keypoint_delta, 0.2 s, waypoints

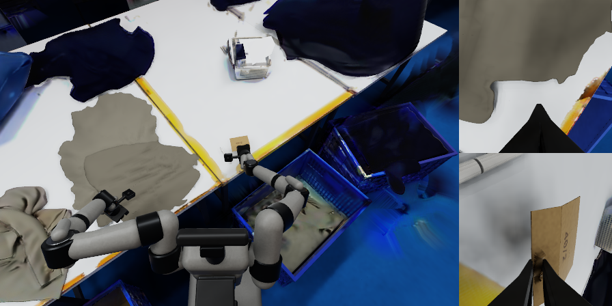R 57 1158 786, -15 62 77, -13 -78 61, 9. L -509 1125 390, 1 100 0, 83 -1 -56, 0. Camera 1220, -1 83 55, 100 1 0

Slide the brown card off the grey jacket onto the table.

R511525511496493504498507493 L500500500
